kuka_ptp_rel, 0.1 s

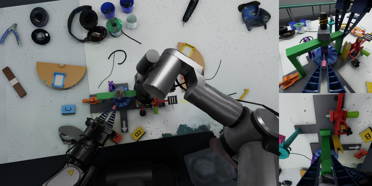R joints -48 -38 43 -94 -61 84 53, 369 -56 113, 1 28 -96, -100 2 -1, 24. L joints 3 39 -55 -107 -77 21 -7, 314 43 81, 79 -52 -33, -55 -83 0, 11. Camera 241 -57 859, 17 -2 -99, -11 -99 0

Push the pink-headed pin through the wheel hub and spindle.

R: GRIP(8.4)
L: PTP_REL {A1 -0.16, A2 -0.25, A3 0.32, A4 0.85, A5 -3.20, A6 -0.86, A7 -3.35}
L: GRIP(0.0)
